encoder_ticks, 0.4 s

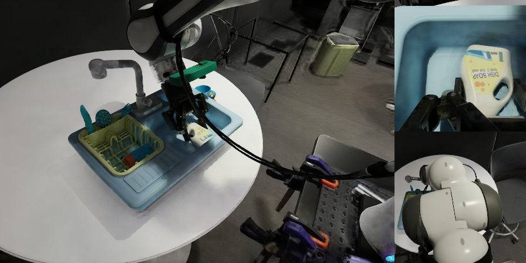R joints -4 48 0 -86 7 94 7, 522 -13 55, -62 17 -77, 25 97 1, 61. Camera 319 436 547, 29 -65 -70, -86 -49 10
1998,2589,2046,1071,2124,3121,2127,61

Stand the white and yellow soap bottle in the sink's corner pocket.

2022,2491,2032,1007,2100,3137,2146,21
